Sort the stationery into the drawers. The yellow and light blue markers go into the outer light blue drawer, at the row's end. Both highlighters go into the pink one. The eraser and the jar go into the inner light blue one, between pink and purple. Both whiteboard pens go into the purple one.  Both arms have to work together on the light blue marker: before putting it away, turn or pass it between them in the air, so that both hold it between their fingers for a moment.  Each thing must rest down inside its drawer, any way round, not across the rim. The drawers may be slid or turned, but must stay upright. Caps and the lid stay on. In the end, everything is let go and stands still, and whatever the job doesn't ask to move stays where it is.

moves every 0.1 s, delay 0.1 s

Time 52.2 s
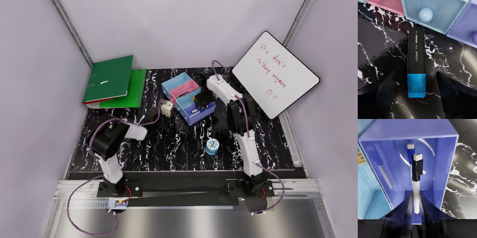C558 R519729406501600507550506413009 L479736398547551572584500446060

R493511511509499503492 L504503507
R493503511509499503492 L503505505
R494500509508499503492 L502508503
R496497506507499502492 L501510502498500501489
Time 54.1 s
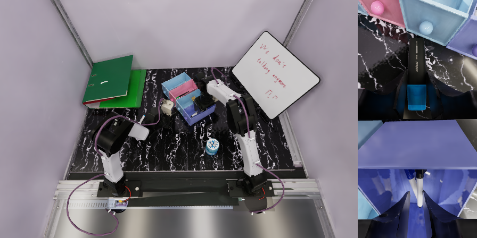C558 R518730409498599514549513414018 L481736401548546575584500446027

R502435498 L482474494495502504490
R506444487501496497500 L482467497497504505490
R508453480500494494500 L486459503500507505490
R512468465500491491500 L494453510503510505490
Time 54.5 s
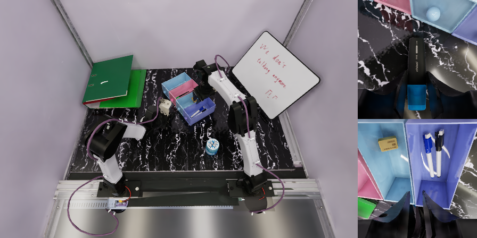C558 R517713411497598519550518415018 L475734398544556570584501446027

R513471457503488490500 L500448515505512505490
R513473450506486490500 L502449518506513505490
R513474450508485490500 L504451519506513506490
R508482472508489493500 L503460514506511504490
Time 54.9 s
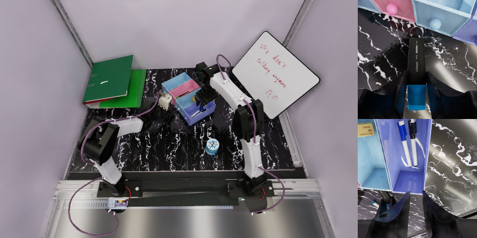C558 R521707395503598517559512421018 L474726402546560565579506439027

R508490476508489493540 L504461515506511504490
R509497474508489492540 L505463517505511504490
R509501477506491493540 L505465516505509502490
R508494473508490493528 L507465521506510502490
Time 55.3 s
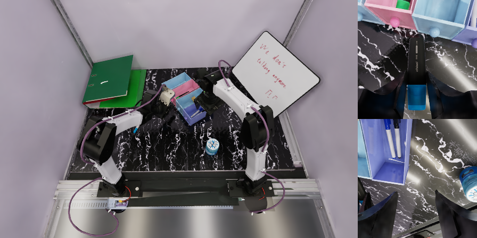C558 R524706385507598520567510427060 L476718405547563562573512433027

R507490474510489494524 L507471520504511504490
R508496479508491494512 L506477517503509503490
R508497474507490493500 L508474520504510503490
R509498474508489493500 L508473520504511504490
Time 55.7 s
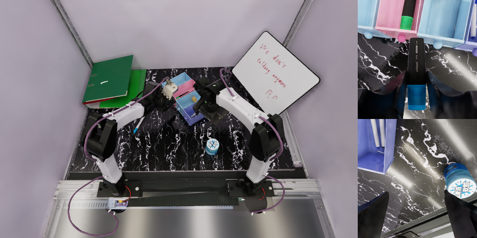C558 R525704377508596527573513433084 L477715409548566558568515428027

R509501478507491493500 L507474518504509503490
R509499475507490493500 L508472521505510503490
R509498476509490492500 L508473521504510504490
R511504471508488490500 L512471526504512505490
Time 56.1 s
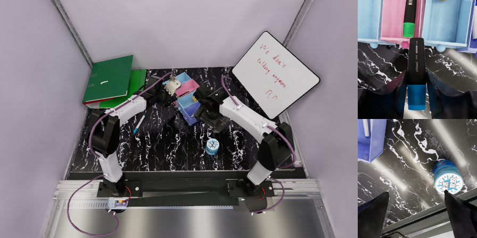C558 R527704367510594531579511440084 L479712414547569554561519423027

R512505468508487490500 L513471529504512505490
R511505474509487490500 L513475526503513506490
R512506478509488490500 L512477523502513506490
R510508482510488490500 L512479521502514506490
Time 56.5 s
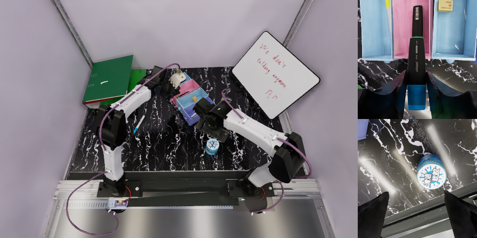C558 R530706354512592538588508453084 L484708425546573550551524418027

R510509486509488490500 L511481518502514506490
R508507493508491492500 L508483511502511504490
R507507498508491492500 L507485509502511504490
R506508501508491492500 L506486508502510504490
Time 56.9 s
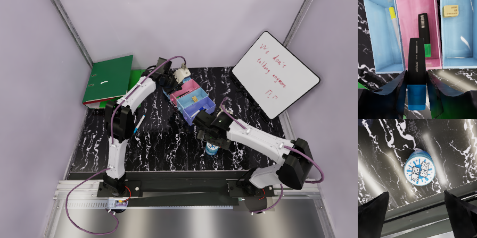C558 R532709350514589543592505460084 L485707429545577546543526414027

R505508501507492492500 L508484510503510502490
R504508504507492492500 L508486509503509502490
R503507507507492493500 L507489506502509502490
R504507507507492493500 L507488506502509501490
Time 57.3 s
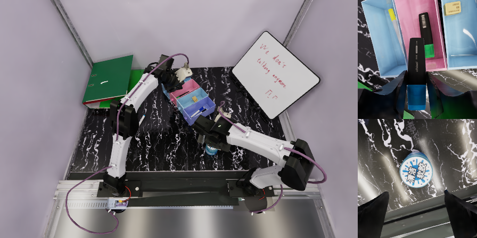C558 R533712349515587546594501467084 L486707432543579543536528411027

R503507507506494494500 L507489505503508500490
R502507508506495496500 L507491503503506499490
R502506508505496497500 L507490502503505498490
R502504507505497497500 L508487504504504497490
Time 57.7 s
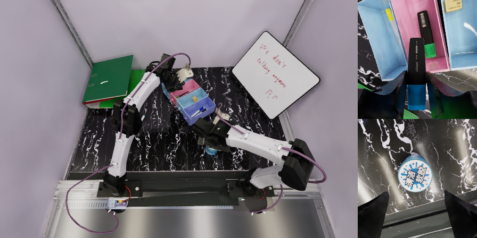C558 R533714350515586549596500471084 L486709432542582540532528409027

R502501506505498497500 L508485504504504496490
R502499506504499497500 L507483505505504496490
R503500505504499497500 L507482505505504496490
R503500504504498497500 L507481505505503495490
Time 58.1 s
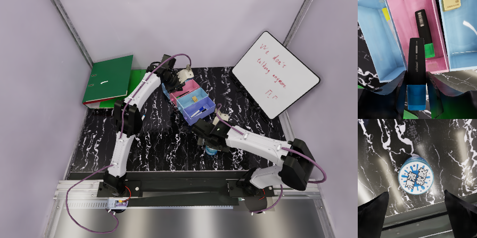C558 R533715350515586549596500471084 L486711432542582539531527409027

R503500504504498497500 L507481505505503495490
R503500504503498497500 L507481505505503495490
R503500504503499497500 L507481505505503495490
R502500504503499497500 L507481505505503495490
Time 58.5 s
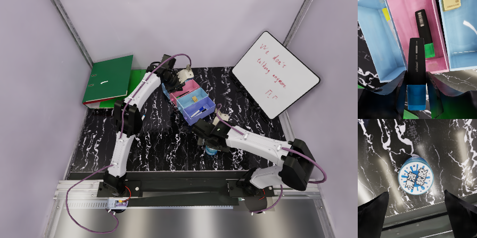C558 R533715350515586550596500471084 L487711432542582539531527409027

R502500504503499497500 L507481505505503495490
R503500504503499497500 L507481505505503495490
R502500504503499497500 L507482505505503495490
R502500504503499497500 L506483505505502496490
R503500504503499497500 L504485504504501497490
R503500504503499497500 L502486504504501497490
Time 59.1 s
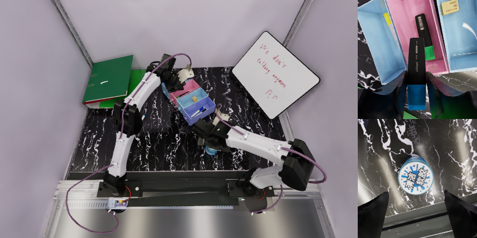C558 R533715350515586550596500471084 L488709432544581539530528409027

R502500504503499497500 L502487503504501498490
R502500504503499497500 L502488503503500498490
R503500504503499497500 L501489502503500498490
R503500504503499497500 L501489502503500498490
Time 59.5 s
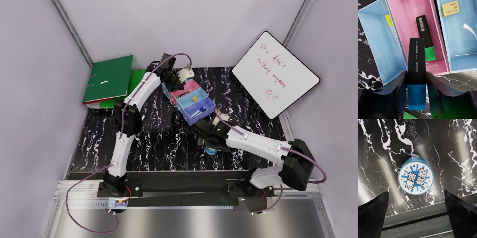C558 R533715350515586550596500471084 L488709433545580540529528409027

R503500504503499497500 L501489502503500498490
R502500504503499497500 L501489502503500498490
R503500504503499497500 L501490501
R502500504503499497500 L500490501
R502500503503499498500 L500490501
R502500503502498498500 L500490500
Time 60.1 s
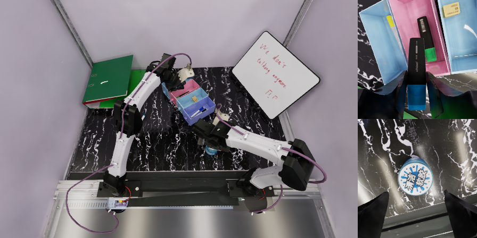C558 R533715351515585550596500471084 L488708433545580540530529409027

R502500503502498498500 L500491500
R502500502502498498500 L500491500
R501501502502499497500 L502492502
R501501501503499497500 L503493503
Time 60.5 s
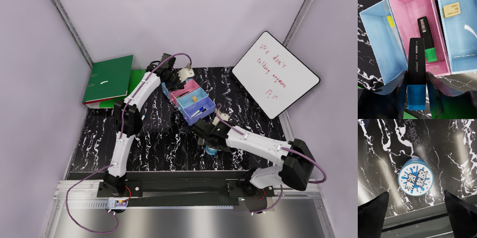C558 R533714351515585551596500472084 L488708433545580540530529409027

R500506502503499497500 L507501506
R501512503503499497500 L511509510502500498490
R502521506503499497500 L515522512
R502528509503499497500 L517534513
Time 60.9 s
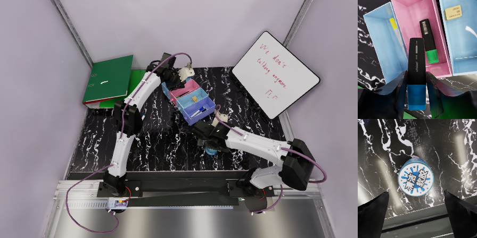C558 R533718350516584552596499473084 L490711435546579541529530409027

R501528511503499498500 L517539512
R500526513502499498500 L517538512
R499518512 L514534511
R500513511 L511532509
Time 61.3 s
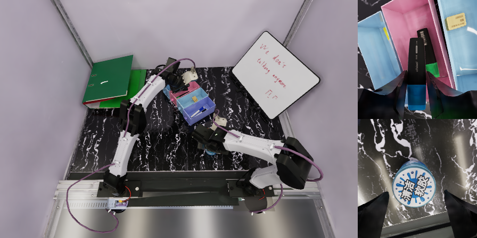C558 R534724351516584552596498474084 L495719438547578541528531409027

R500511509 L507526506
R502511507 L505519505
R503511506 L503515504
R503511504 L502514502
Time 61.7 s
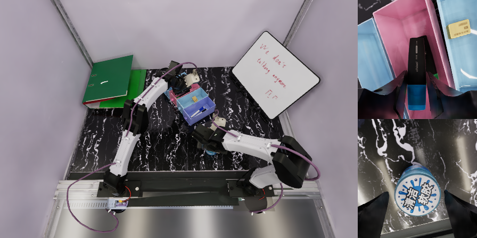C558 R533727353515584553597499474084 L497724440548578541528531409027

R503510504 L501513501499498500514
R503511503 L500510501499498500509
R503509503501500498460 L500509500499498500508
R503507503501500498460 L500510500
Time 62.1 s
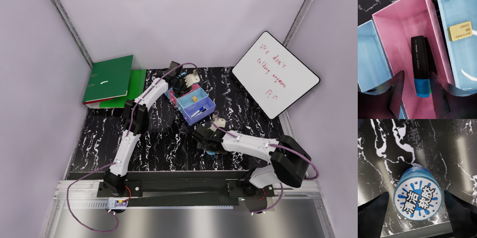C558 R533728353515583553597499474073 L497724440548577542528531409036

R503505503501500498460 L499510499
R503505503501500498460 L499510499
R502505503500500498460 L499510499
R503505503501500498460 L499511499498498501500
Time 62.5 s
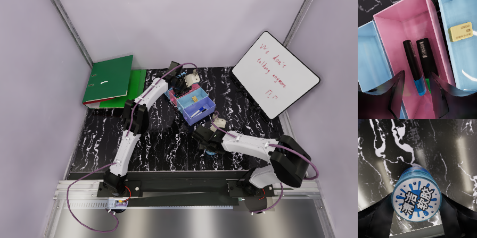C558 R533728353515583553597499474062 L497724440548577542528532409035

R502505503 L496503496498498501500
R503505503 L493495494498498501500
R503505503 L488482491498498501500
R503505503 L484469487498498501500
R503505503 L484467488
R503496503 L483454487500497499500
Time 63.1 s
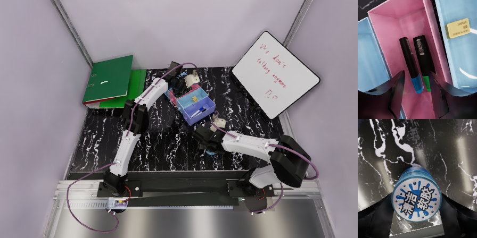C558 R533728353515583553597499475062 L496724438547579539528529408035

R502488503 L481446488501496498500
R500475509501499498490 L473451484500493497500
R498463514502497498490 L466457480498489497500
R492454526504494499490 L461469477497486496500
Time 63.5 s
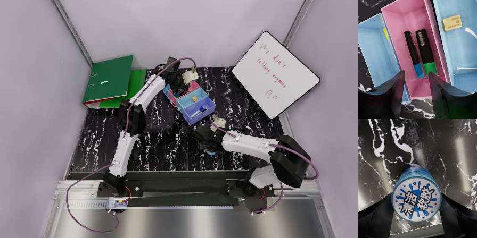C558 R534726354516583553597497475062 L492713434546579540530529409035

R487453533505491500490 L461478478497485496500
R490464527504491499490 L470485485499487496500
R488469528503490499490 L471490488499487496509
R486472530502488499490 L470492488500486496509
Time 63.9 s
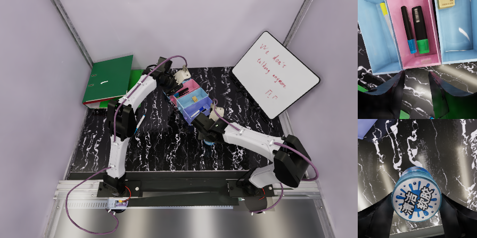C558 R531716363512581558598499481062 L483709427545579541539524411037

R485474528502489500490 L472493489500488497507
R481471533503489502490 L469490488501487497500
R477469535504488503490 L468487490502486496500
R477471532505489504490 L471490490502487497500
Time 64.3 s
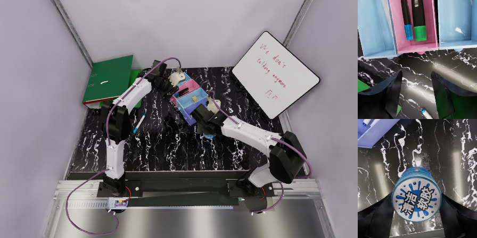C558 R529712370510581558599496489062 L477710422543580542547520414044

R476469537506488505490 L469492488501486497500
R475468539506487505490 L468494488501486497500
R476470536506489505490 L472497488501487497500
R474468541507488506490 L469498487500486497500
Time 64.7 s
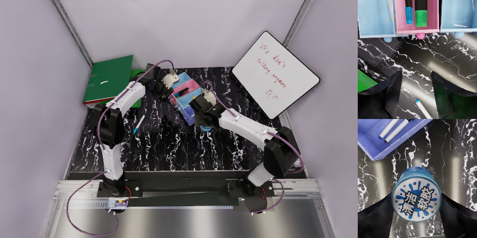C558 R525707380505580560600496497062 L469711417540580544555517418044

R473468541507487506490 L468497488501486497500
R475469537507489506490 L472498489501487497500
R473467541508488507490 L469499487500486497500
R472467541508486507490 L467500486500486497500
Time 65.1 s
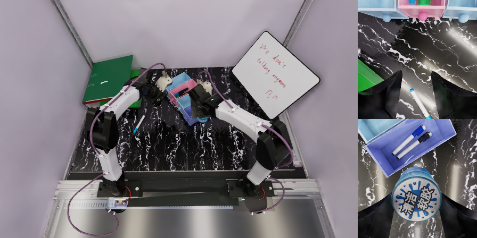C558 R521704389500579562600496505062 L463712413538580546563515423044

R475469535507488506490 L472501487500488498500
R475468538508488507490 L469503485500487498500
R474468538509487507490 L469504485500486497500
R473467542509485507490 L465509481499484497500
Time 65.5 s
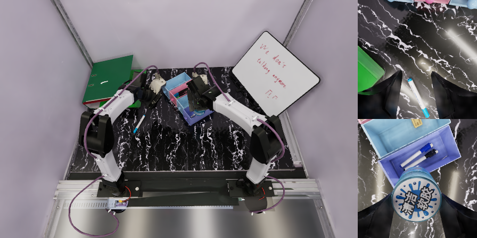C558 R517700397493578562599497514062 L456714409536580548569511429044

R472467545510484507490 L463509481499483497500
R473469543510483507490 L466509484499483497500
R473470540511483507490 L469510486499483497500
R474473536511483508490 L472512488499483497500
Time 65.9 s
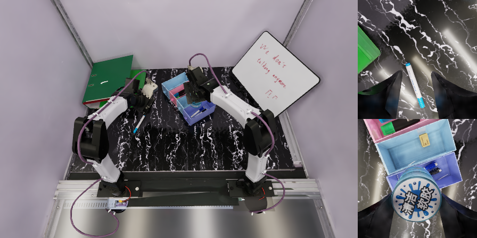C558 R513699408485576563597498526062 L447717403532581549578507438044

R474473534512483508490 L474513489498483497500
R477473527511486508490 L481509493499486498500
R478476524512486508490 L484508496500486498500
R480478521512486509490 L487509497500486498500
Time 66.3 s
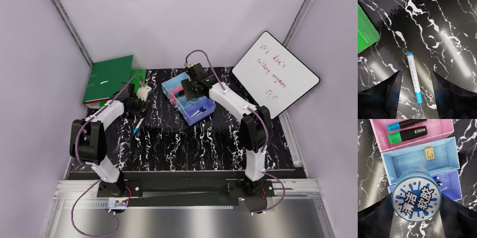C558 R511700413478575562593498536062 L442721401529582550585503447044

R481477519512488509490 L487509496500487498500
R484483516511489508490 L488509497499488498500
R486488512509489507490 L489508499500488499500
R486489510509489507490 L490508500499488499500
